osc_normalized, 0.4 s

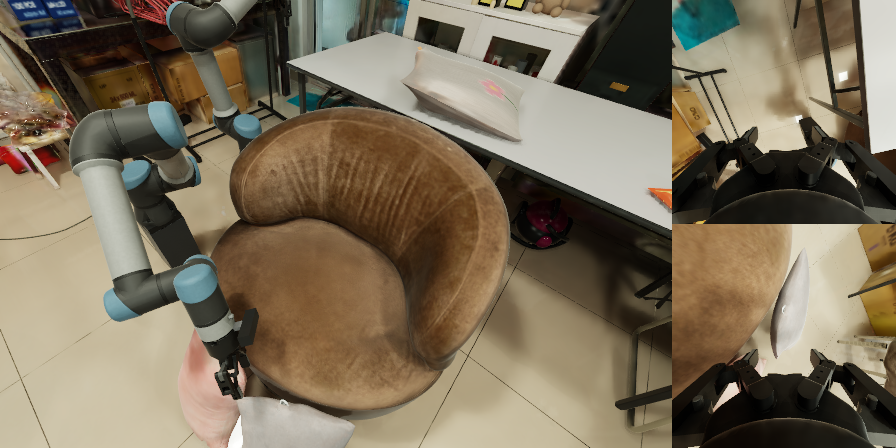R 808 -404 455, 48 -14 -87, 64 -62 46, 80. L -139 616 842, -1 0 -100, 96 -28 -1, 85. Camera 1063 -428 1229, -40 53 -74, 75 66 6

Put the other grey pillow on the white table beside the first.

[0.000, -0.003, -0.009, 0.000, 0.000, 0.000, -0.89, 0.000, 0.000, 0.000, 0.000, 0.000, 0.000, -1.00]
